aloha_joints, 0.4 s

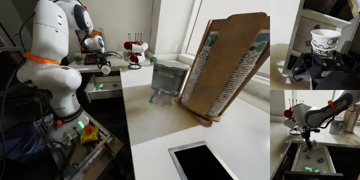R joints 28 29 9 -96 -14 110 -20, 508 328 42, -12 -26 -96, -89 45 -1, 76. Camera -71 -508 412, 68 49 -55, 59 -81 1
[0.488, 0.504, 0.163, -1.683, -0.241, 1.922, -0.350, 0.86]

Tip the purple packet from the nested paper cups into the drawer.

[0.479, 0.424, 0.099, -1.725, -0.413, 1.668, -0.473, 0.72]
